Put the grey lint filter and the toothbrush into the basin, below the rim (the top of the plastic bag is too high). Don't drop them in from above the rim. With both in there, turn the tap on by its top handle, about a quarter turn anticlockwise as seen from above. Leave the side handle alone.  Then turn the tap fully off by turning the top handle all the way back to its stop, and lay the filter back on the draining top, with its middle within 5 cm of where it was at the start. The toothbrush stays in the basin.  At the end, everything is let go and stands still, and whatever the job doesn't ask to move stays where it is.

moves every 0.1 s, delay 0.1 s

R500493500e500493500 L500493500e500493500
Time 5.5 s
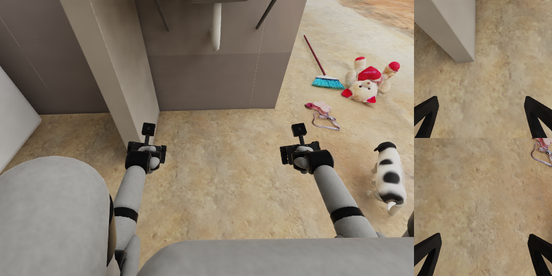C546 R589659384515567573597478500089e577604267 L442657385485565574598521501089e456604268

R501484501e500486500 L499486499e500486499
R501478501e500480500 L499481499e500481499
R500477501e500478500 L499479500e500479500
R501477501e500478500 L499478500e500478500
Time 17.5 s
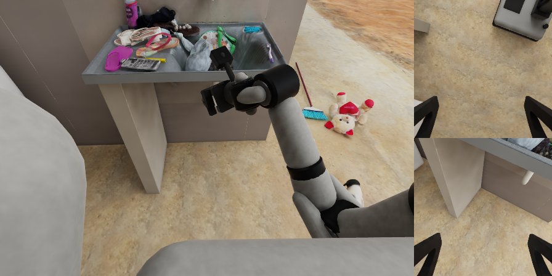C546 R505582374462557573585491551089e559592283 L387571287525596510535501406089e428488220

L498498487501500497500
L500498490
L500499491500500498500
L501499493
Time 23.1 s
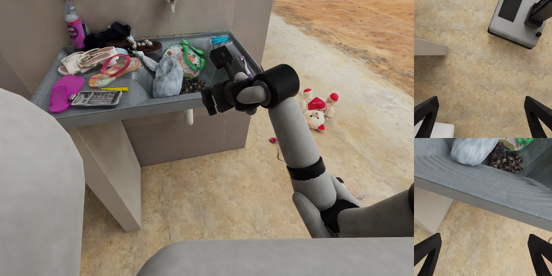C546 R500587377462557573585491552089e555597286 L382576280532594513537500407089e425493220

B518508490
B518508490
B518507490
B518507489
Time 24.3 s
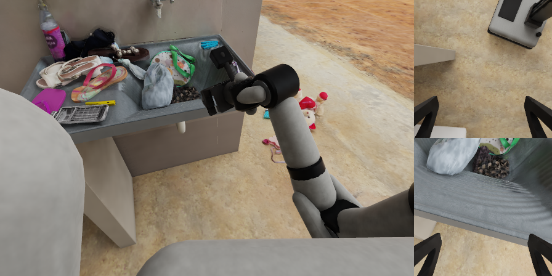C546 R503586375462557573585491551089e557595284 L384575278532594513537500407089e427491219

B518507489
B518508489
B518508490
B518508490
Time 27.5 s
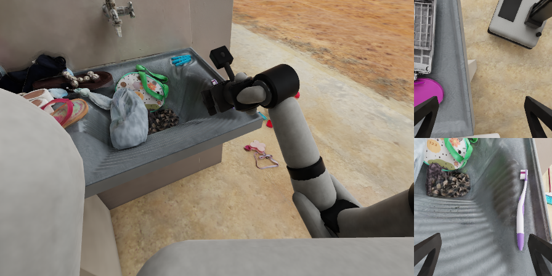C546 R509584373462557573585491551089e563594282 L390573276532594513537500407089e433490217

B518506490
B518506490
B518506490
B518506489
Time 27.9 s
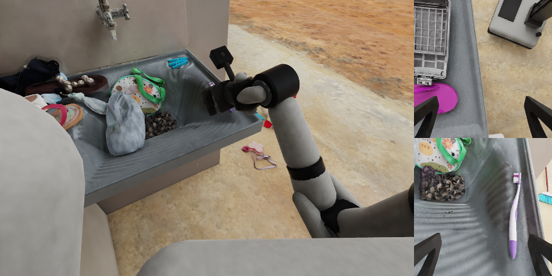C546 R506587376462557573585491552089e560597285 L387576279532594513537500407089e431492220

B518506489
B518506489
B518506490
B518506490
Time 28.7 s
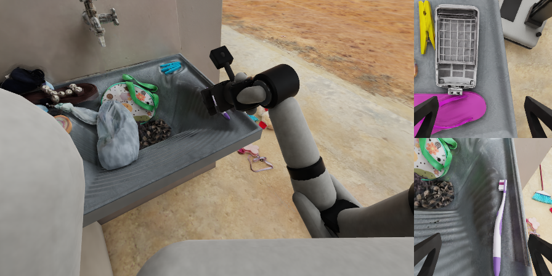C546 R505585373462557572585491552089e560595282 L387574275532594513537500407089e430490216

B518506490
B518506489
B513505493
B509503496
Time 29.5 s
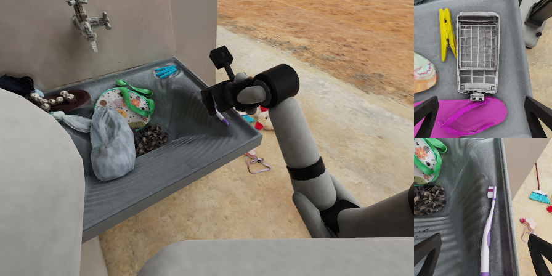C547 R506588375463557573586491550089e559598284 L386577279532594512536500407089e429494219

R499503504499501499490 L500510502498501504500
R498507507498501497490 L500521503497501507500
R498513511496503495471 L502531505497501510500
R497515514495504493477 L501536504496500511500
R496511511496503494488 L503528502496500508500
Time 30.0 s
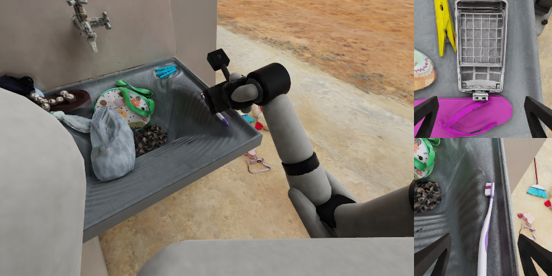C547 R506593378468562571587489548061e557596286 L385585280521597509535501407089e429494220

R496510510497503495482 L503526502497501506500
R498512510496503495482 L501526502497501506500
R497514509496502495490 L503527501497501504500
R498506505498501497500 L504516502
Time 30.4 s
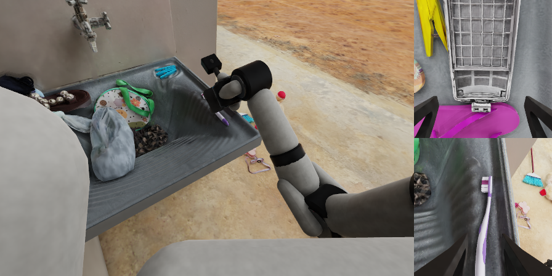C547 R505599382476569568588486546035e553594289 L385595281511599505535501406089e427494223

R499505503500501499496 L503513500
R499508503500501499495 L501513500
R499511502 L502515499499500501500
R498509501e494503496 L502512500
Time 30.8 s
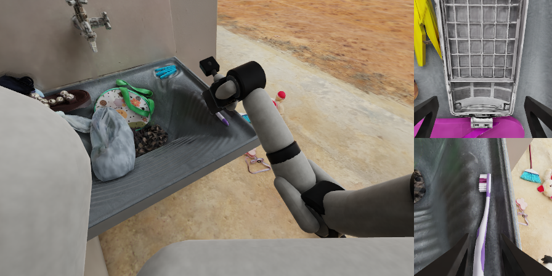C547 R505601384478570568588484545031e552593290 L386600281510599504535501406089e425496225

R499506501e494503496 L501509500
R497508498 L503509500
R497507498 L502509500
R497509499 L501509499
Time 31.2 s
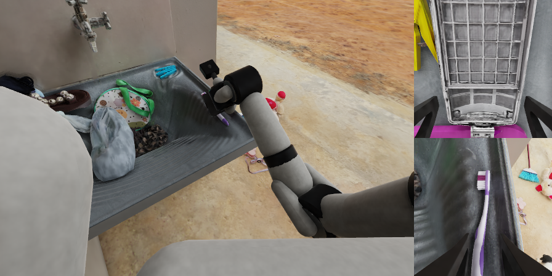C547 R505603384479570569588483544031e551594289 L386603281510599504535501406089e424497226

R498510499 L501508500
R499507498 L501506499
R499503499 L501503499
R499502499 L500502499
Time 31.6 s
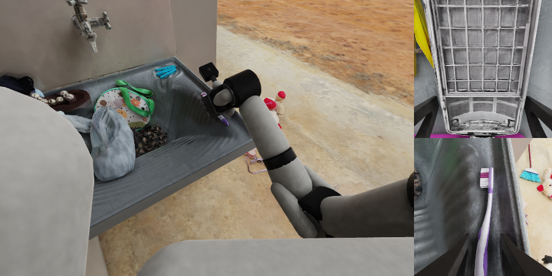C547 R504605384479570568588484544031e551595288 L387605282510599504534500406089e424497227

R499502499 L500502499
R499502499 L500502499
L500502499
hold
hold
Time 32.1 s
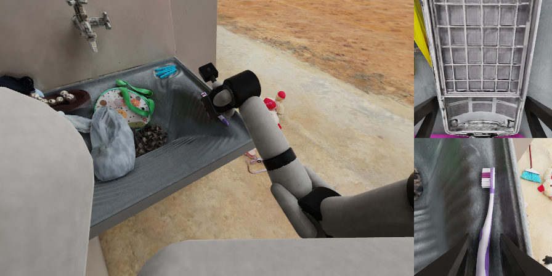C547 R504606384478570568588484544031e551595288 L387605282510599504534500406089e424497227

hold
hold
R500499500499500500469 L500500500500500500477
R500499500500500499469 L500499500500500500477
R500499500500500499483 L500499500500500500488
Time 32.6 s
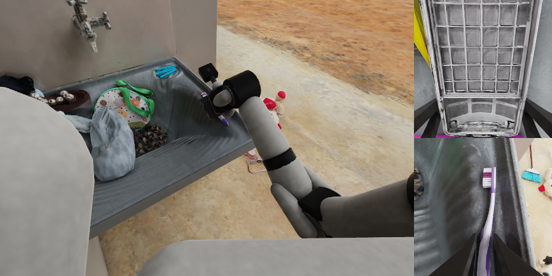C547 R504606384478570568588484544013e551595288 L387606282510599504534500406079e423497227

R501499500500500500492 L500499500500500500488
R501499500500501500492 L500499500500500500488
R501499500500501500492
R500492500 L500487500
R501487500 L500475500
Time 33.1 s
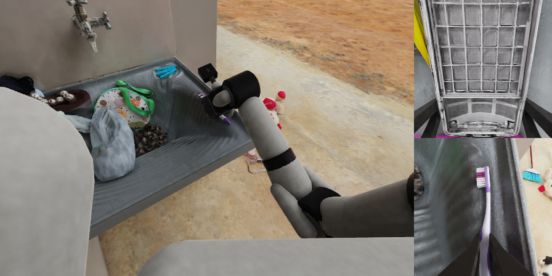C547 R504606384478570568588484545009e551594288 L387606282510599503534500406079e424497226

R499480497499496501492 L506465509
R497475494499491503492 L509459520501498501490
R496474493500487505492 L517472528501498501490
R499483491500487505492 L519486530500498501490
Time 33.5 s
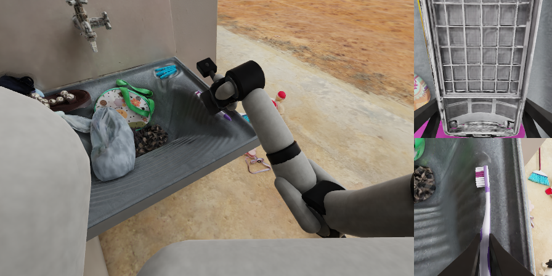C547 R502599382469571564583488554009e555592290 L391594288508600503536500407079e426495224

R500490491499489504492 L519494526500498500490
R501493496500494502492 L519495528500498500490
R500493501 L522496530
R498494501 L522496531500499500490
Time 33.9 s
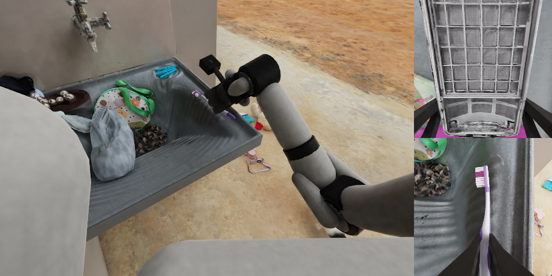C547 R502598379461571559578492562009e561590291 L397592298506600503540500408079e425495226

R498495500 L523498529
R498495500 L523497530500499500490
R499495500e505495503 L523497530500499500490
R499496501e506495503 L525499530499499499490
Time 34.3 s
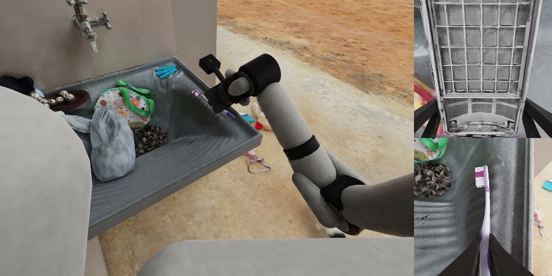C547 R501598379460571558578493563009e561590291 L403591309504600504541502409079e421498230

R504497503 L524499530499498499490
R502499501 L526499531
L526500531499499499490
L525500531
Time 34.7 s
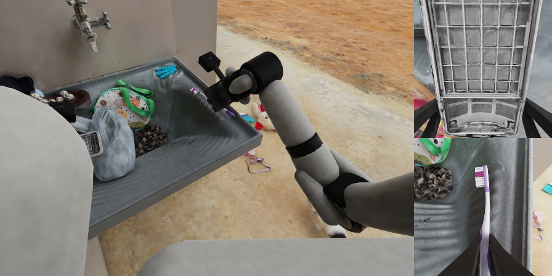C547 R501596379460570559578492563009e562589292 L412591323503600504545502411079e415504240

L525500532499499499490
L516500520
L514501521499499499490
Re506495503 L513500527
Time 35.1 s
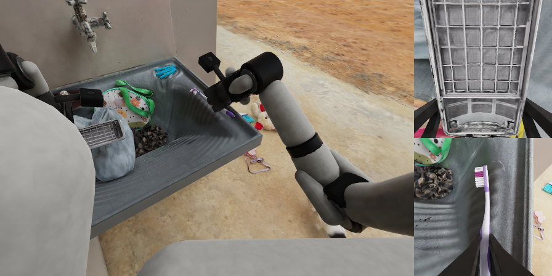C547 R501596379460570559578492562009e563589292 L420592332504600503546500411079e412512248

Re506494503 L519500536500499500490
R502499502 L518502521
L516502521499499499490
L513500527
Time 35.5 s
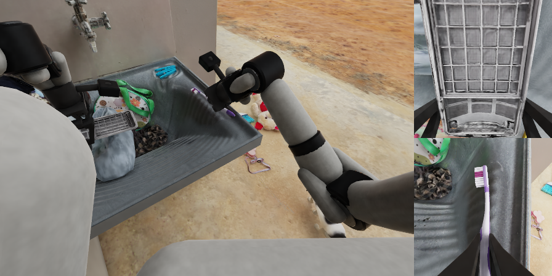C547 R502596379460569560578491562009e564588292 L425592342503600502548500412079e410521259

L518500537500498500490
L518501523
R501499501 L517499524
L515497529500499500490
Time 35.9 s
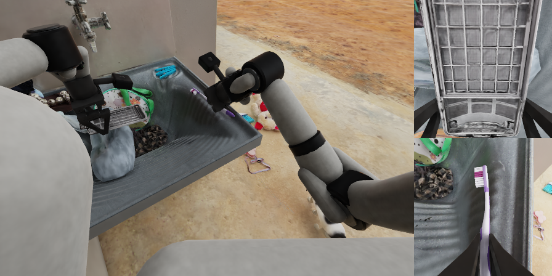C547 R501596379459570559578492563009e564588293 L429594352502600500550499414079e412531270

L518497536501498500490e520506534
L518497523e516497523
L516493526501500500490
L515493533501499501490
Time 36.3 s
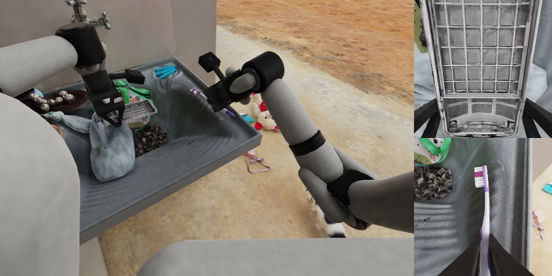C547 R501596379459570559578492563009e564588293 L433596362502600499553499415079e418534280

L519497536500498500490
L520499522
L517504521e521496520
L513512524500499500490e526498522
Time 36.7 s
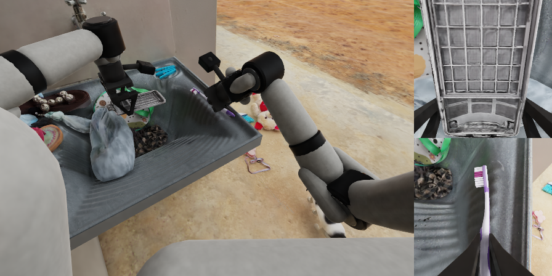C547 R501596379460570559578492562009e564588293 L439598374501600499555499416079e427537291

Re504496502 L513514530
Re504496502 L516521521
L512528512
L504536504500500500490
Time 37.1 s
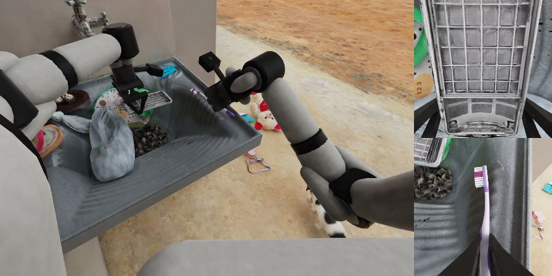C547 R502596379460569560578492562009e565587293 L442604382500600500556500417079e434539297

R498500498 L499540500e509516506
R499499499 L502536501e509515505
L504533501
L504530502
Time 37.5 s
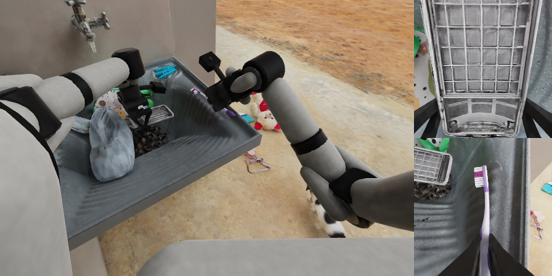C547 R501596379459569559578492563009e565587293 L442621382499600500556500417079e437547299

L502528501
L501522500
L502516502
L502509503
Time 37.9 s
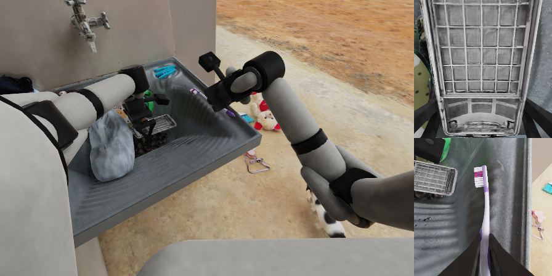C547 R501596379459570559578492563009e565587293 L442630382499600499556500417079e439552300

L502507502
L501507502
L500507502
L501506502
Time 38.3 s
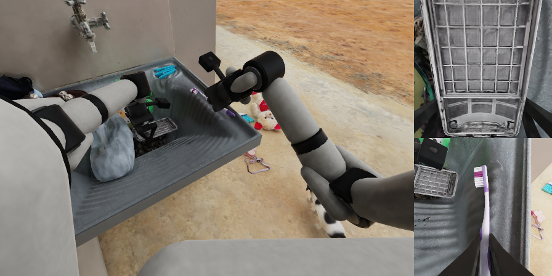C547 R501596379459570559578492563009e565587293 L442634382499600499556500417079e441554300

L501505502
L501505502
L500505502
L501502502
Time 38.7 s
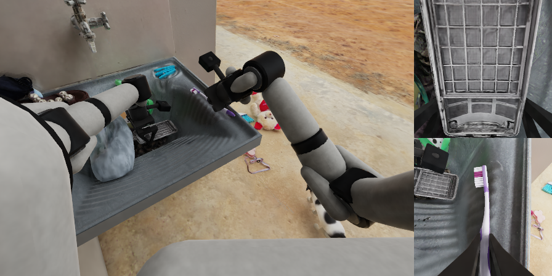C547 R501596379459570559578492563009e565587293 L442638382499600499556500417079e442556300

L501499502
L501498502
L500498502
L501498502
L501498502
L500498501
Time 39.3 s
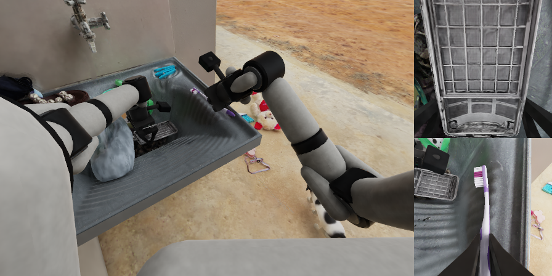C547 R501596379459570559578492563009e565587293 L442638382500600500556500417079e442556300

hold
hold
L499499500500500500514
L499499500500500500512
L500499500500500500510
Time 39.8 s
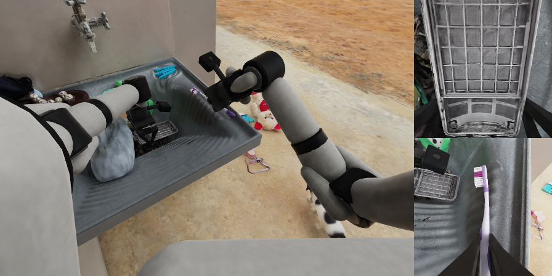C547 R501596379459570559578492563009e565587293 L443638382500600500556500417084e442556301

hold
hold
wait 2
L500489500
L500479500
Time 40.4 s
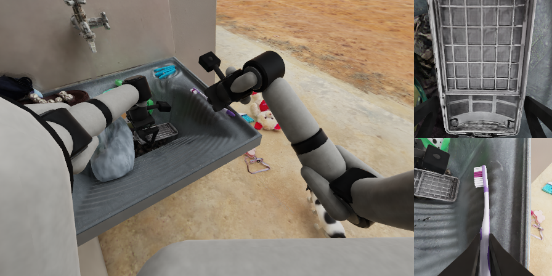C547 R501596379459570559578492563009e565587293 L443638382500600500556500417088e442555300

L501468500501497496500
L496459501502494493500
L493470499501495495500
L494471499503492492500
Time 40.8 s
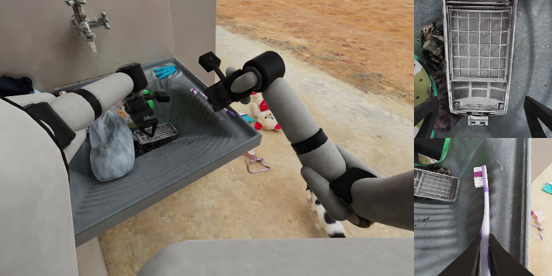C547 R501596379459570559578492563009e565587293 L444627383505600502558499419088e437551298

L499467498505489487500
L496476499503492492500
L490480497504491493500
L494475496505489489500
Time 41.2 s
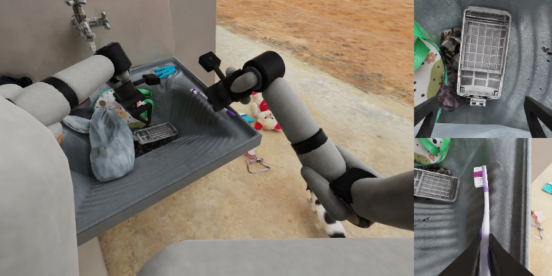C547 R501596379459570559578492563009e565587293 L444615383518598510567495426088e431548294

R492503497497496499492 L492464499509488489496
R484506495495493498492 L484464500510487493500
R484503495495493498492 L489479497507491496500
R480504494494491498492 L490483496506492497491
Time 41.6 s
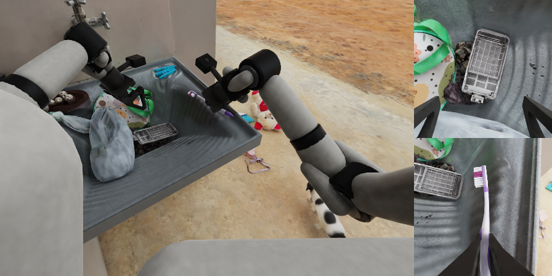C547 R498598379458573554574493567009e565583296 L441600384529592528577495437085e423549288

R475506492492488497492 L488477498508491497491
R475505491493488497492 L487473500509492499495
R476503493494489496492 L485474499509492501490
R475507491494489495492e495467516 L486474499509492501490
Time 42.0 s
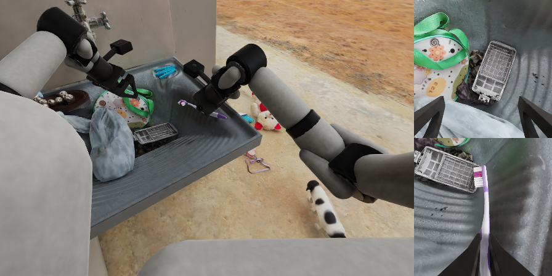C547 R491602376457581540564496577009e564575301 L437589385527586543584501446072e419552283

R476509490493489495492e493466515 L486476499508492501495
R483511492495491494492 L485474500509493502489
R485516491494492493492 L485472500510493503489
R484520487494492493492 L484472500510493503493
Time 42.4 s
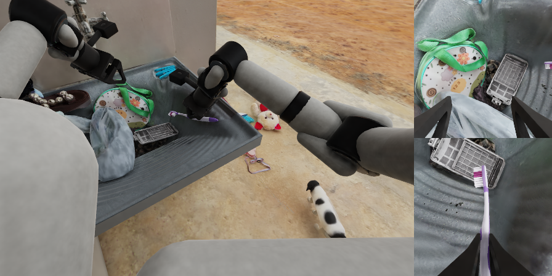C547 R484609372460588526553499585009e561565306 L431576386519579558589511456054e417555280

R487520488495493493492 L485472501509493503490e496501495
R491520490496495493492e486485504 L486472502509493502489e498499497
R493522489496496493492 L485470503510493503494
R495519492497497494492 L484468504510491502492
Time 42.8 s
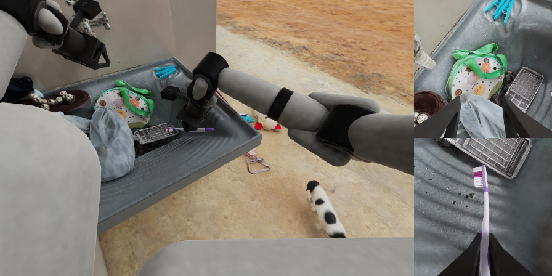C547 R482620368468593518547500588009e555560307 L424563388509570571592521468043e416557279

R494517496497497495492 L486471505510490500492
R495515496497498496492 L491474506509492498495
R495506497 L491473508510490497500
R495501496 L490471510511488494500
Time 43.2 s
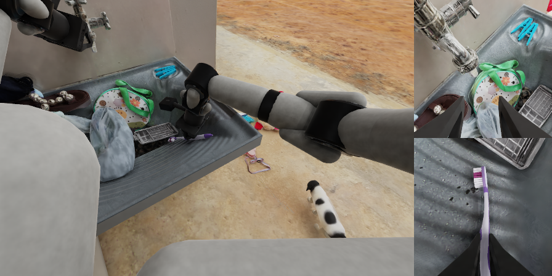C547 R482625368473595515546499589009e551558308 L419554389500561579595524482035e418559281

R496500496499499500526 L493472512512487492495e522512521
R496500496499499500526 L495476513512486490495
R498488497501499505521 L499483513511487489500
R500475497504500509500e525500499 L500484513511488489500
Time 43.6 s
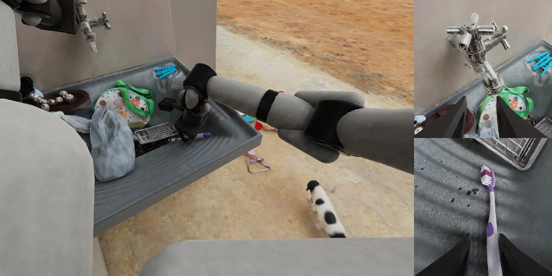C547 R481625367473595515545499589031e552558308 L415544394489547587599515504031e427565288

R506466500506502511500e534502497 L499485511511488491500
R514466505506503510500 L499485511510489493500
R511469505505503510500 L501488509508492494500
R514476505504503509500 L501492505505496496500
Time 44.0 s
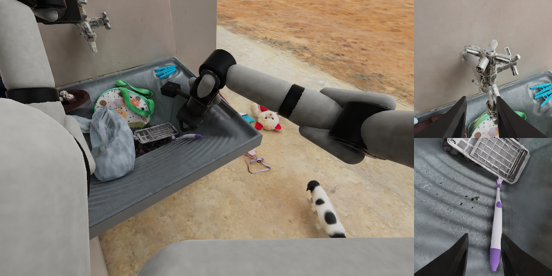C547 R483609368458588524547498588033e564559306 L413538398478536591597502523031e439569296

R520478508504504510500 L501495502
R521478511505504508500 L500497501
R524482513504504507500 L500497500
R525484514504504507500 L500497500
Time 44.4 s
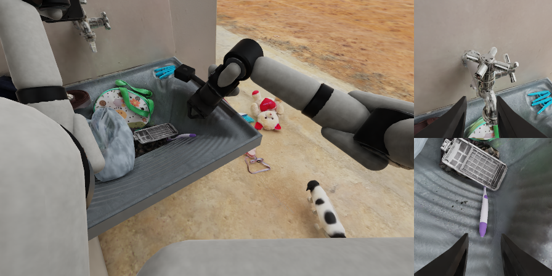C547 R489602372450581531551499586033e573561304 L413538399477535591597500524031e441570297

R527486516504505507500 L500497500
R527488515503504506500 L500497500
R527489515502504507500 L500498500
R527487516503504506500
